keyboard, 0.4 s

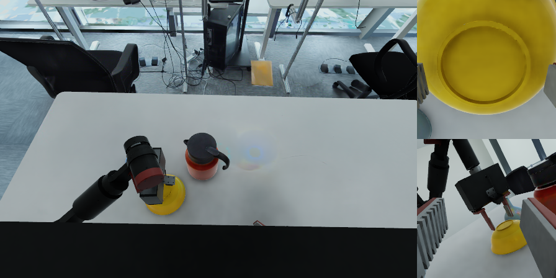R 133 566 55, -81 -22 54, 40 47 79, 44. L -152 660 203, -2 100 0, 4 0 -100, 70. Base. Head 0 60. Camera 734, 1 86 52, 100 -1 0

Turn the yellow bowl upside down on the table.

R> x1 L> d1 r46
